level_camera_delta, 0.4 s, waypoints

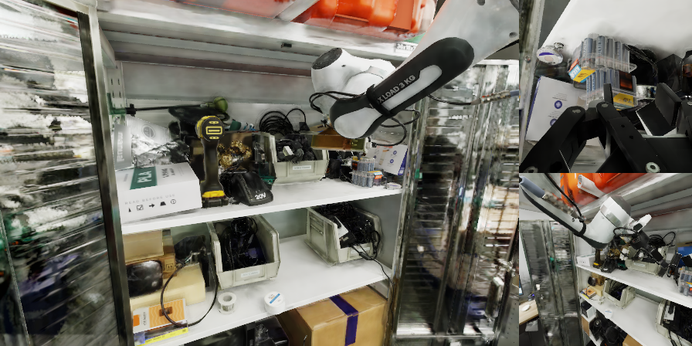R 287 110 788, 42 70 58, -83 3 56, 46. Camera 541, 0 21 98, 100 -1 0

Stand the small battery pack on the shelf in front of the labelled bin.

R521495529508534497499
